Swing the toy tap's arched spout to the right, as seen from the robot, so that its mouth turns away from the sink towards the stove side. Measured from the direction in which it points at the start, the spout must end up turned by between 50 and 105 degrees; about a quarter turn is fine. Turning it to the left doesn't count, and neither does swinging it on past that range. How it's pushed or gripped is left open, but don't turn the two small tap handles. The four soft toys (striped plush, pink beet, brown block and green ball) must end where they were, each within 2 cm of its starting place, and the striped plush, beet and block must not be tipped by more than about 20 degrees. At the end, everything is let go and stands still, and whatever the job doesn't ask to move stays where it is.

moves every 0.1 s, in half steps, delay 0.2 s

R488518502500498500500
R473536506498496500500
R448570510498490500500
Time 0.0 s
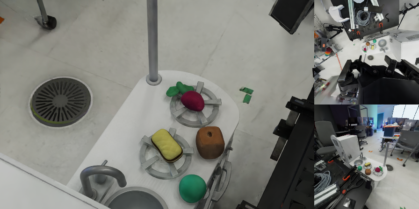C556 R546609363498597523428515432087e658545302

R427596513496486499500
R410622516496478499500
R400634519494474499500
R396642520494470499500
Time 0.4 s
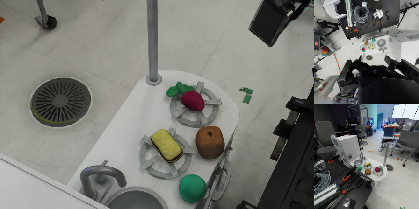C556 R540618364497597522430513430087e652542305

R395642522492466499500
R393644522492464499500
R393642522492462499500
R391640526492460499500
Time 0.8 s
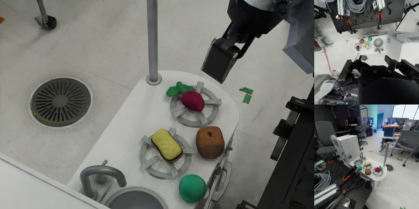C556 R524642367492598517442510419087e634538317

R386638529492460499500
R384640533492460499500
R383644535492460499500
R383646536492460501500
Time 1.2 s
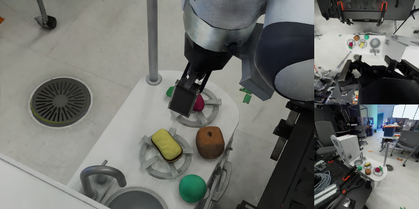C556 R512661368490599512457507410087e617539329

R385650537492460501500
R387650537492460501500
R387652537492460501500
R389654537491462503500
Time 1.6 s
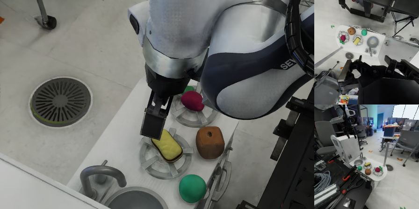C556 R498682371489599505475502403087e596548343

R389656535493464503500
R394660534493468503500
R396662530493470503500
R407660528493474505500
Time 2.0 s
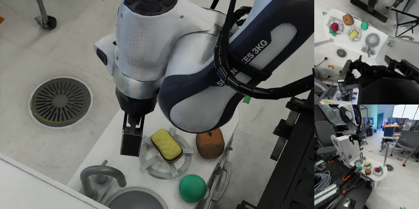C556 R486704374489599499493498400087e579564355

R415658525495476505500
R434640522497482506500
R449622518499488506500
R465602517499494504500
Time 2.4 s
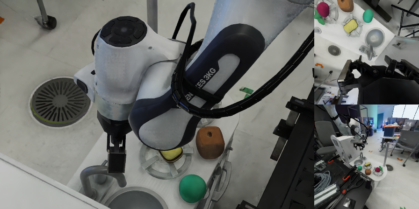C556 R477727376489599494506495400087e568584362

R477586517501496504500
R486568528
R492556539503496505500
R488534551505484505500
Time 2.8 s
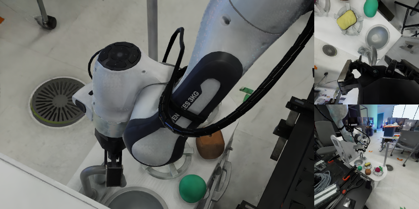C556 R474743376489599492508493401087e563599365

R485518556507472505500
R479506557507462505500
R476500553507456505500
R471498546506452503500
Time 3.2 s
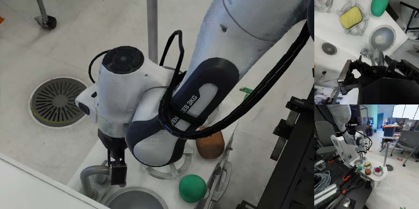C556 R474749382488599493516495401087e563605367

R469498544506452503500
R465500541504452503500
R464500539504452503500
R460502536504454503500
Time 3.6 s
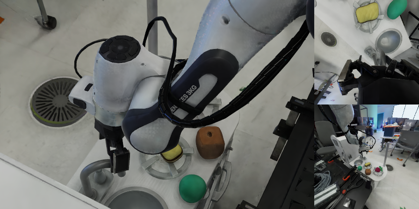C556 R471748388487599494538499407087e565608370

R456502534506454503500
R455504529506458503500
R454504525506460501500
R456504522504464501500
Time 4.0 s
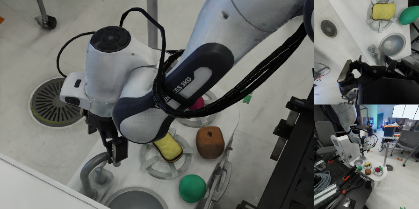C556 R467748392487599493558502418087e565613372

R458504520504466501500
R463504517504470503500
R465504515504472503500
R476496512504482501500
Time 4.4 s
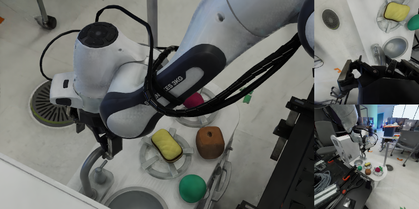C556 R462747394487599493571504430087e565618372

R484486510502488500500
R495460507502494498500
R503436505
R518400499
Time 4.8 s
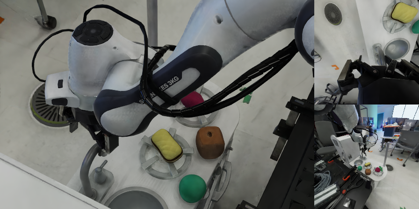C556 R459747395486599493577506436087e565620371

R535372493
R553358484501496494500
R566356476501498492500
R571378473501498492500
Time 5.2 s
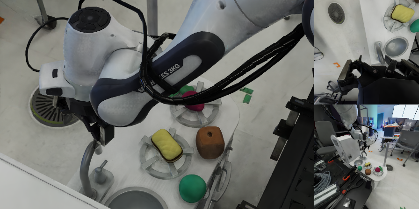C556 R457736395484598493577508437087e566613372

R571402473501500492500
R562438479501500492500
R549464485501500494500
R536482489
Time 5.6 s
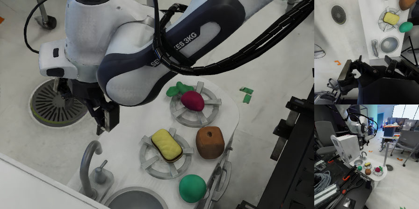C556 R462719392485599493578507438087e571596374

R525488494
R519488497
R514486500
R510484502
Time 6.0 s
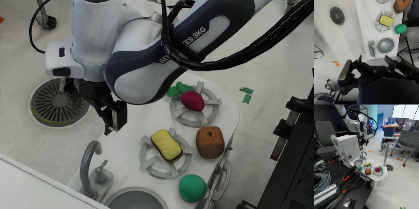C556 R465719391487599493578506438087e572592374

R506486501
R502492500
hold
hold
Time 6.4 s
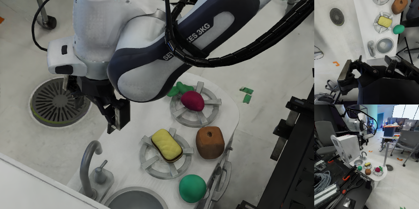C556 R467717391487599493578506438087e573590374

R498504500
R498504502
R496504501
R496504501
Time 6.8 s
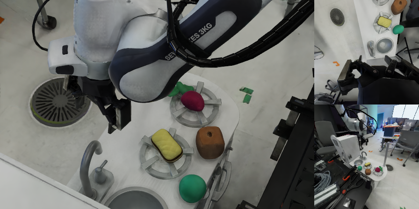C556 R467716390487599493578506438087e573589374

R496504501
R496504501
R496504501
R496504501
R496504501
R496504501
R496504501
R496504501
R496502501
R495502503
R495500503
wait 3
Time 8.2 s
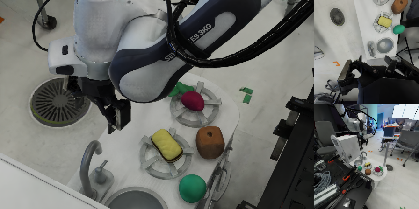C556 R467717391487599493578506438087e573590374

hold
hold
hold
hold
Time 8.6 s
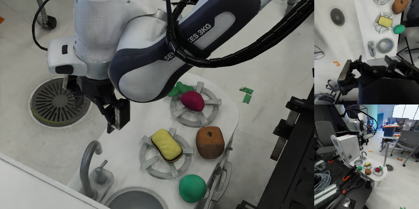C556 R466717391487599493578506438087e573590374

hold
hold
hold
hold
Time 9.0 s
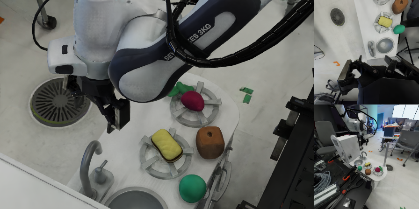C556 R466717391487599493578506438087e573590374

hold
hold
hold
hold
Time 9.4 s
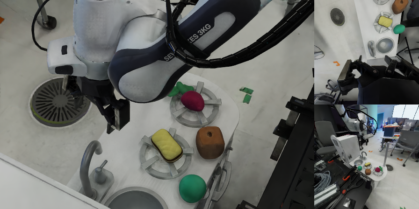C556 R466717391487599493578506438087e573590374

done
